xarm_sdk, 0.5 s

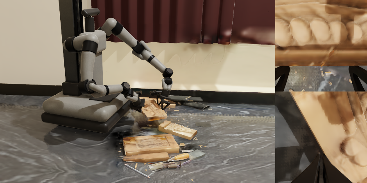R 300 94 87, 8 50 -86, 97 15 18, 4. L 411 209 90, -24 -16 -96, -59 81 1, 89. Camera 952 -1632 905, -34 88 -34, 93 36 0
right.set_servo_cartesian([299.6, 93.6, 86.6, 168.3, -28.1, 104.3])
right.set_gripper_position(39)
left.set_servo_cartesian([411.5, 209.5, 89.6, 179.6, -16.7, -143.9])
left.set_gripper_position(843)

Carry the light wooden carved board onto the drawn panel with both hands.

right.set_servo_cartesian([358.1, 35.4, 113.2, 158.9, -26.5, 113.7])
right.set_gripper_position(93)
left.set_servo_cartesian([421.5, 119.2, 88.0, 181.5, -28.4, -131.5])
left.set_gripper_position(841)
